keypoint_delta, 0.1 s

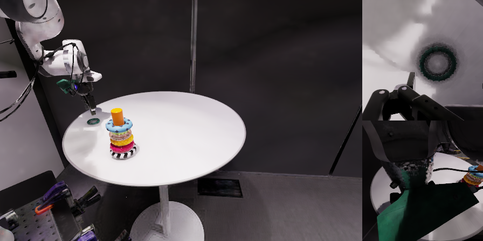R -469 425 869, 0 100 -1, -65 1 76, 88. Camera 482, 0 48 88, 100 0 0

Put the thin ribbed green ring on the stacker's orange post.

R505525493499500502499499502
